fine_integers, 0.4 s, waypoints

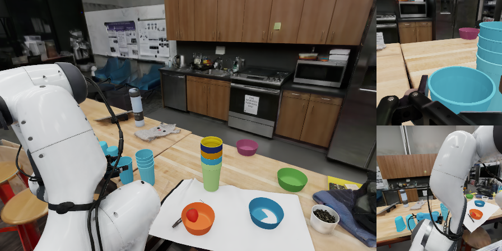R 354 -349 113, -44 -89 -10, -90 44 0, 88. Camera -299 156 653, 47 -77 -43, -86 -51 -4
35351,-34855,11327,9199,-14739,8348,8780

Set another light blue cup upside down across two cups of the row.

35404,-34789,6740,9188,-14655,8404,8780
